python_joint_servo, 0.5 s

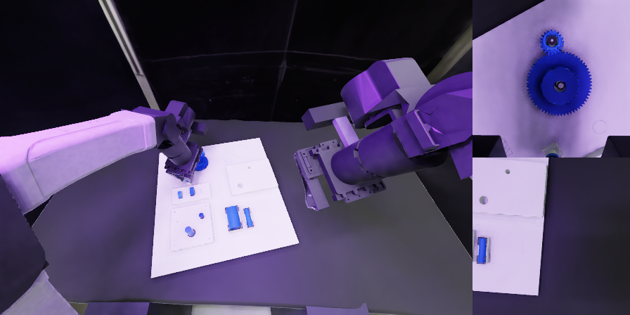R joints 11 81 82 -74 -1 -5, 248 -200 185, 28 8 -96, 29 -96 1, 74. L joints -17 115 86 -48 0 -1, 369 141 31, 21 -6 -98, -27 -96 0, 27. Camera 121 -17 510, 57 0 -82, 1 -100 0
right.servo_j([0.195, 1.420, 1.434, -1.289, -0.023, -0.090])
right.gripper.move(0.074)
left.servo_j([-0.291, 2.004, 1.500, -0.845, 0.001, -0.013])
left.gripper.move(0.027)

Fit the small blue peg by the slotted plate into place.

left.servo_j([-0.294, 1.962, 1.590, -0.955, -0.003, -0.016])
left.gripper.move(0.026)
